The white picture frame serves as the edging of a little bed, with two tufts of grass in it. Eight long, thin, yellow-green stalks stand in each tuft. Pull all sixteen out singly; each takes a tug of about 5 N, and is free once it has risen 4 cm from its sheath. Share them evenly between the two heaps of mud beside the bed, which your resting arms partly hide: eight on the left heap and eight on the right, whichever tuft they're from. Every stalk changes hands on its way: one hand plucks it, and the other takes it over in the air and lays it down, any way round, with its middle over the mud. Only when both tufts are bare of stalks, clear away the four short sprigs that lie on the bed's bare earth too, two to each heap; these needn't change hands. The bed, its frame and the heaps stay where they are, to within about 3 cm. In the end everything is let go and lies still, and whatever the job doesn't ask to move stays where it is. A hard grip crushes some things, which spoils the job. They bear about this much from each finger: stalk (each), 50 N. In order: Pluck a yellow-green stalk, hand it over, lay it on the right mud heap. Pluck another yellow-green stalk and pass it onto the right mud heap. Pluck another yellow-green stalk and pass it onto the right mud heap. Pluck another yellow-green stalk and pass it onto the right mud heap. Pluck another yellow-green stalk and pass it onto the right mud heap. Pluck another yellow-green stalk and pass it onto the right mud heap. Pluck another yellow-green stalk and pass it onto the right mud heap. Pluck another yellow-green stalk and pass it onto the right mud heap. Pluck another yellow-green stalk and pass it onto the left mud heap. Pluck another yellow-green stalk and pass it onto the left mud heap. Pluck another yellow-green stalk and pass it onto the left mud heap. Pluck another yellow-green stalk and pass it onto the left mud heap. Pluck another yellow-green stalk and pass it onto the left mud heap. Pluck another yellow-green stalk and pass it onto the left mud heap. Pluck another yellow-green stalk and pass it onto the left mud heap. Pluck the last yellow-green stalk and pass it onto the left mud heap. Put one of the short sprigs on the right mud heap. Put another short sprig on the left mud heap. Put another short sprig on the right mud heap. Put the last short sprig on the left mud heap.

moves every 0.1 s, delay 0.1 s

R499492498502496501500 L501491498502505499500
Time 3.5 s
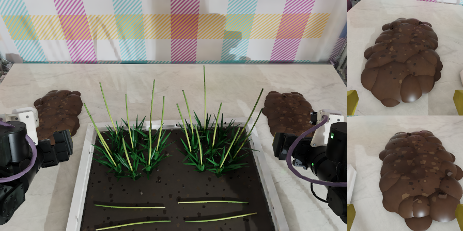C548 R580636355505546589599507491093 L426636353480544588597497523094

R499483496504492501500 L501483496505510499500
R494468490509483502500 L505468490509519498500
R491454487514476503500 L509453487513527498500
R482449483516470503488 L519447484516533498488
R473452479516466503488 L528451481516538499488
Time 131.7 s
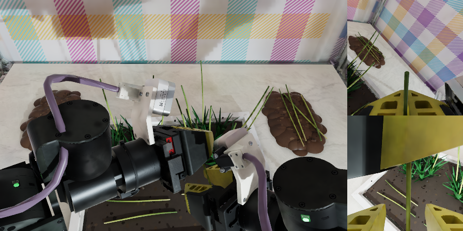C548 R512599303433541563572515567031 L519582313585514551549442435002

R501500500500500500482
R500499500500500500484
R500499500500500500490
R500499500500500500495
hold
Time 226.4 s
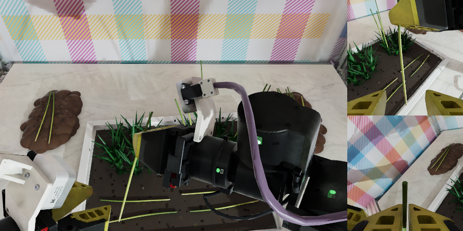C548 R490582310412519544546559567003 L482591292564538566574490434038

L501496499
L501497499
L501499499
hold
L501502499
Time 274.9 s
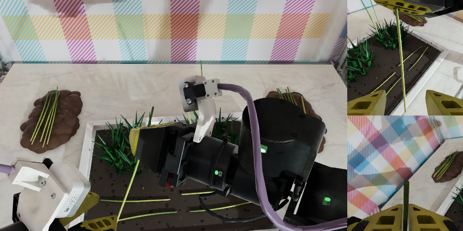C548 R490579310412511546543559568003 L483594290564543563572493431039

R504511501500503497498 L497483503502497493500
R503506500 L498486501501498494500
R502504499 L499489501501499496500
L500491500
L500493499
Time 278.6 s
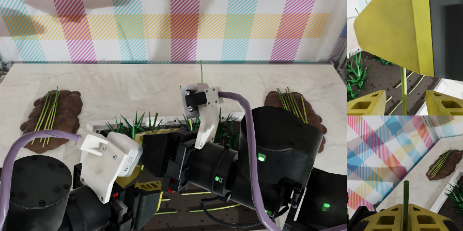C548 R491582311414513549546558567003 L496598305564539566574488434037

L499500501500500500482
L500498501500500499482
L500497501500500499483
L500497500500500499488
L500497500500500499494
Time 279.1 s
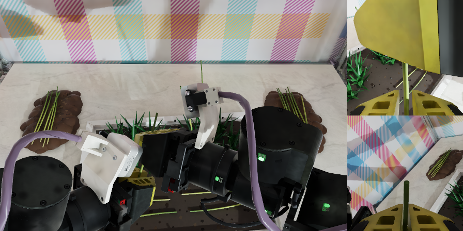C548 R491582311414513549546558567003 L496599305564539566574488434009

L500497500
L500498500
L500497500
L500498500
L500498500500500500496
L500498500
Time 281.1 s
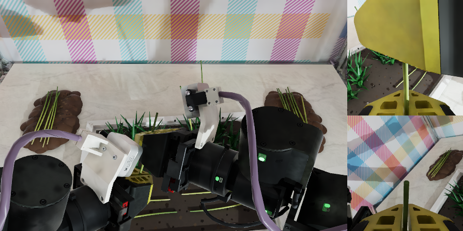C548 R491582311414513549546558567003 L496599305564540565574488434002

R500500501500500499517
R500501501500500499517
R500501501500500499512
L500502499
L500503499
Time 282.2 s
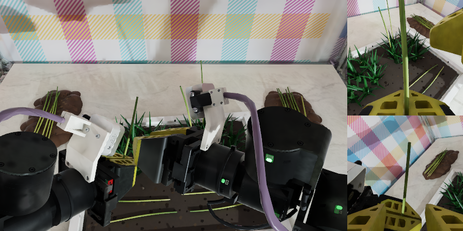C548 R494581311416515552551553568035 L484598316554544572583485446002

R525532536512515482500 L454533543478495511499
R527536545513517480500 L458538542476497511499
R525537547513517480500 L459540542476497510499
R523535547514516481500 L457539541476496509499
R522529547516515482500 L457533542478496508499
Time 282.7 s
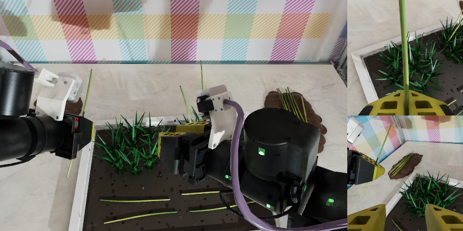C548 R502594323430526567571531563035 L463607338536565567593484466002

R522523548517515484500 L456532545478495508499
R522520548518515484500 L455535544477494508499
R520517548518515485500 L453538543476493508499
R517514547518515486500 L452539541475492508499
R511508543517514488500 L450542539474490508499
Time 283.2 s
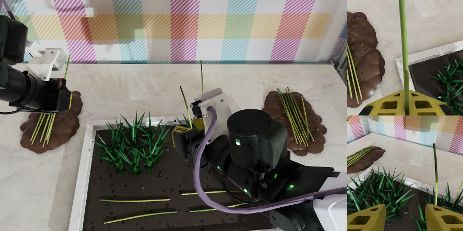C548 R509608340449530581585502553035 L443615363520581555598487483002

R507501540517513490500 L448546537472489509499
R502490534515511494500 L453555526471488510499
R499481531515509497500 L459564515470488510499
R499477524512507501500 L474565495472490508499
R501481517509505502500 L484560484475491506499
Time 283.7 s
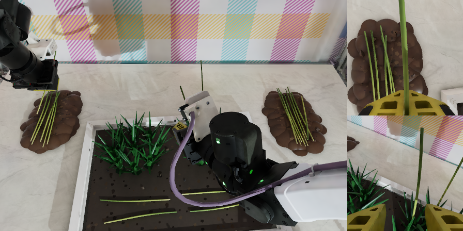C548 R510615351462526589588481543035 L425629387504593537600495500002

R502485513506505503500 L491543478480493504499
R502488511505504503500 L494528481486494503499
R501488510505504504500 L496520484489496502499
R500489510505503504500 L497519484490497501499
R500491509504503503500 L498519485490497501499
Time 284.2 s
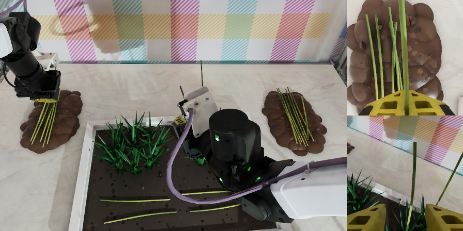C548 R511613353464523591589480540035 L423636385500596529600498505002

R501493506502502502500 L499519485490497501499
R500496502 L499518487491498501499
L499515489493499500499
L499508493496499500499
L500502497
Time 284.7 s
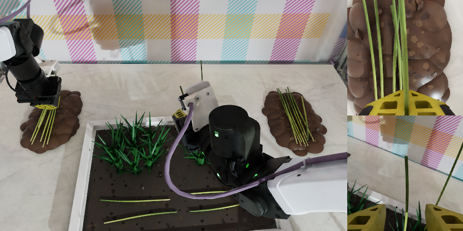C548 R511611354466520592590481538035 L422640382499598521600500507002

hold
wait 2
R498502504
R496503510
R494505515499499501500 L500504500
R494507518 L500508500
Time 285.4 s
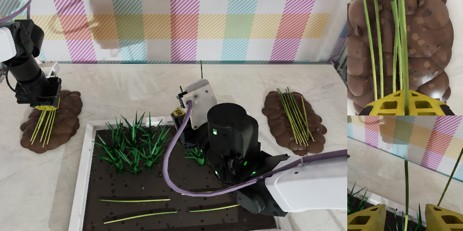C548 R510610356466519592591481537035 L422640381499598521600500508002

R493507517 L500512499
R491505516499498502500 L501517498
R490504513499497502500 L500517501
R491504510499497502500 L500514505
R493503506499497502500 L500510507
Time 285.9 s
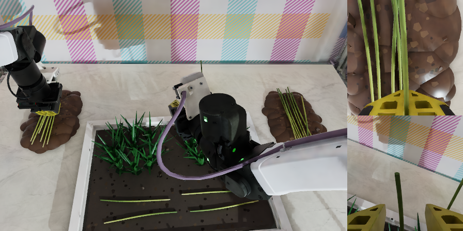C548 R509612364469520593592481535035 L422643379499598518600500508002

R495503502499497502500 L500509506
R495503500499497502500 L500507505
R495503500499497502500 L500507505
R495503500499497502500 L500507504
R495503500499497502500 L500507504
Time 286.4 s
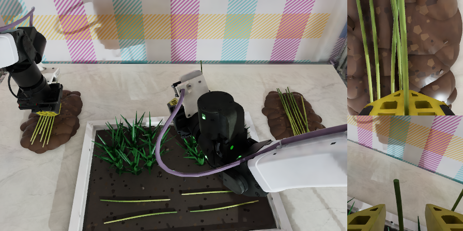C548 R508613364468520593592481535035 L422644380499598519600500508002

R496502500499497502500 L500506503
R498500500 L500505503
L500505503
L500504502
L500504502
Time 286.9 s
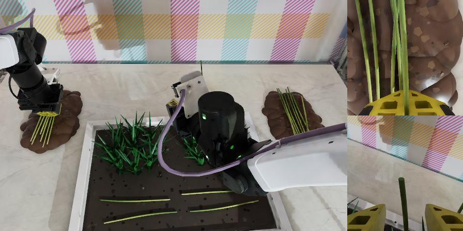C548 R507613364465520592591483538035 L422645380499598520600500508002

L500504502
L501503502
L501503502
L500503502
L500503502
L500503502
L500503502
L500503502
L500503502
R500500500500500499491 L500503502
R500500500500500499491 L500503502
R500500500500500500482 L500503502
R500500500500500500482 L500503502
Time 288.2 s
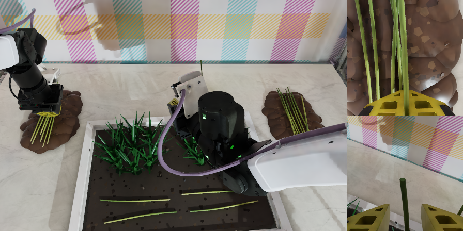C548 R507613364465520592591484538021 L422645380499598520600500508002

R500500500500500499486 L500503502
R500500500500500499493 L500503502
L500503502
R498500498 L500503502
R498500498 L500503502
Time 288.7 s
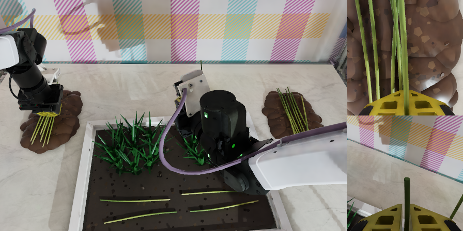C548 R509613365467520592591482537004 L422645380499598520600500508002

R498501498 L501503502
R498500498 L501503502
R498501498500500501496 L500503502500501500519
R498501498 L500503502500500500519
R498501498 L499503502500500500514
R498500498 L494503502
R498500498 L494503502
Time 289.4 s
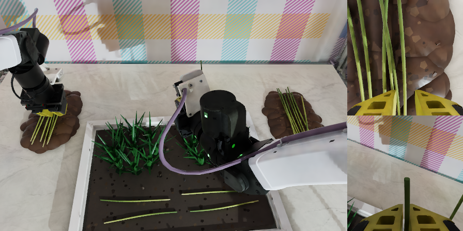C548 R509613365467520592591482537003 L424645380500598520600498507018

R498501498 L494503502
R496482499505499505498 L495488501503502500500
R494464500510498509498 L496472500507504498500
R490443502512498511498 L505451486513509495500
R486423503515498513498 L514430473519514493500
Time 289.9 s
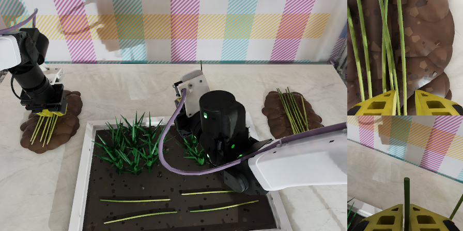C548 R508613365467520592591482537003 L424644380501597523600497505018

R482403504514498513498 L528421454523517491522
R480385504515498514498 L541417451528518489522
R479379491512494518498 L549424449530519489511
R483393478507492518498 L554434449529520489500
R492449458493487513498 L557442447528520489500
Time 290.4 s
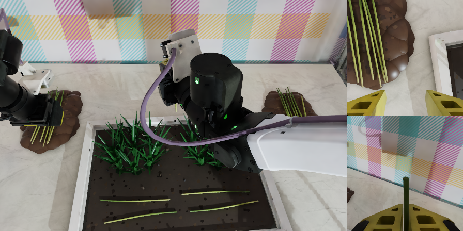C548 R499578364461500592592494539003 L436625354516590541599488488039

R494494448483483510498 L555444444527519489500
R491519437477479511498 L554444443527519488500
R491529429475477513498 L553443441527518487500
R490531426475476516498 L552445439526516487500
R491528426475475518498 L551448436524515487500
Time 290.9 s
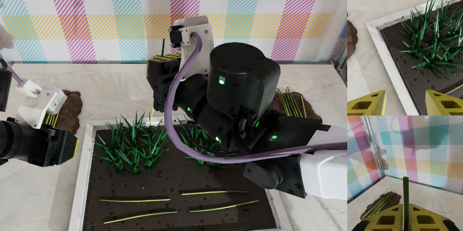C548 R495573342440506580579520558003 L455613330535575556592485463039

R492525431477477518498 L548450436523514487500
R493521435479478517498 L543453437522511487500
R495515448483483514498 L536456441520507488500
R498508460488487513498 L530458447519504488500
R502499479494493510498 L517462464516498489500
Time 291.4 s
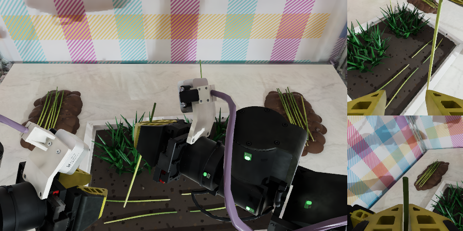C548 R490583313418511556552554566003 L481598296565551557571488430039

R505496491498496506498 L506467480513493489500
R506494498501499504498 L495473499509488490500
R507494499502499502498 L490476508507488490500
R507495500503500502498 L490479510504490491500
R507496500503500501498 L492481507503494492500
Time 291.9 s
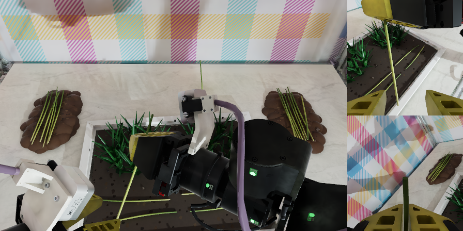C548 R489583311415509553547560565003 L484595290564544563572493431039

R506497500 L493481504503496492500
R504499501 L495482503502497493500
R503501502 L496484502502498494500
R502502502 L497487501501499495500
R501502502 L498489500501500496500
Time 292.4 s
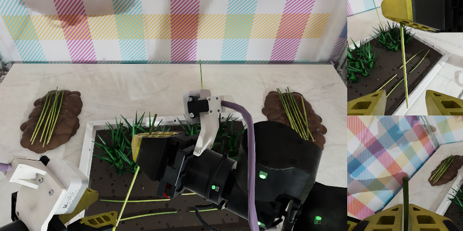C548 R490582310415507552545560566003 L483593291563542565574492433039

L500492500
L501494500
L501496500
L501496499
L501497499
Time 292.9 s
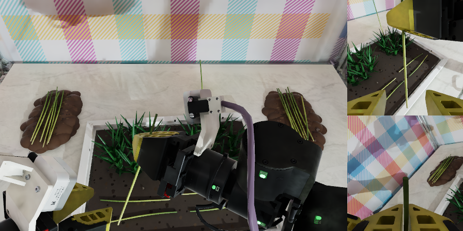C548 R491582310415507552546558567003 L482590291565538566574490433039

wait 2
L501502500
L501502500
L501502499
L501502499
hold
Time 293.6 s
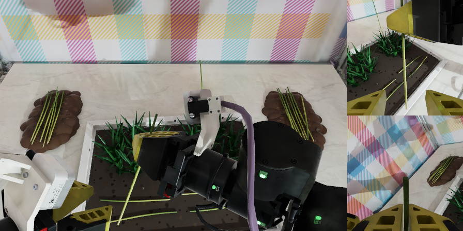C548 R491582310415507552546558567003 L482590291565538566574489433039

hold
L508506509499500499500
L516511518
L524515525499499499500
L529520523499502499500
L529521519500504499500
L525517516501504498500
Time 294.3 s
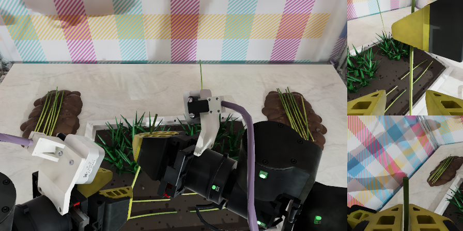C548 R491582310415507552546558567003 L488593300561540568577487438039

L520511513502504498500
L517510510502504498500
L510507506502503499500
L505507502502503500500
L501508499
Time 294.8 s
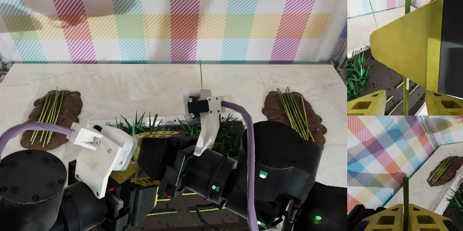C548 R491582310415507552546558567003 L495596305563539567576486436039

L499509499
L498510499
L498511499
L498509499
L499504500
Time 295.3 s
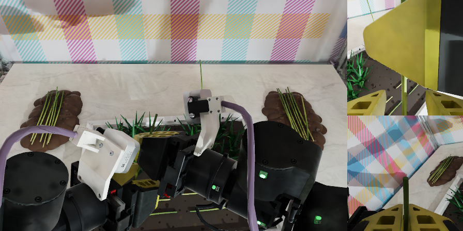C548 R491582310415507552546558567003 L496598305564540566575488435039

hold
hold
hold
hold
L499500499500500499491
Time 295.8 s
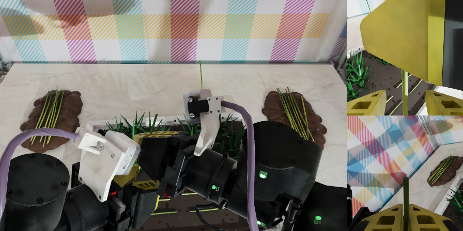C548 R491582310415507552546558567003 L496598305564539566575488435039

L499500499500500499491
L499500500500500500482
L500499500500500500482
L500499500500500500483
L501499500500500500488
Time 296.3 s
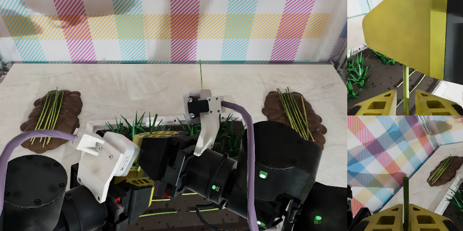C548 R491582310415507552546558567003 L495599305564539566575488434015

L500499500500500500494
hold
hold
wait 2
L500500500500499500496
hold
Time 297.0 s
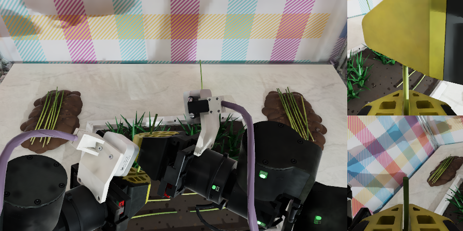C548 R491582310415507552546558567003 L495598305564539566575487434003

hold
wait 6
R500501500500500500517
R500500500500500500517
R500500500500500500512
hold
